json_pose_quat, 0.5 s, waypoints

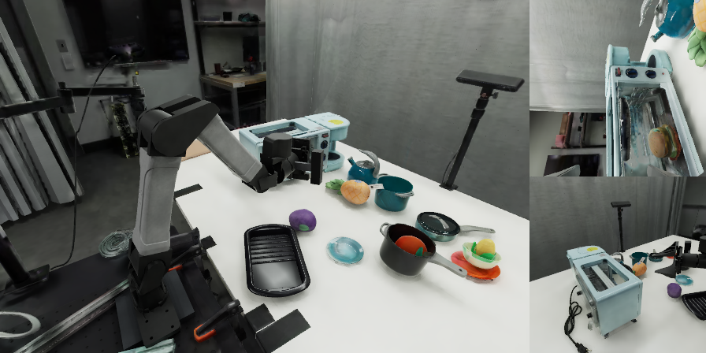R 491 164 216, 86 50 -11, -6 -10 -99, 74. Camera 15 -458 564, 46 74 -49, 84 -54 -3
{"arm": {"position": [0.491, 0.164, 0.216], "rotation": [0.570, -0.655, 0.352, -0.349], "gripper": 0.074}}

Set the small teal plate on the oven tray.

{"arm": {"position": [0.476, 0.098, 0.167], "rotation": [0.488, -0.736, 0.355, -0.307]}}
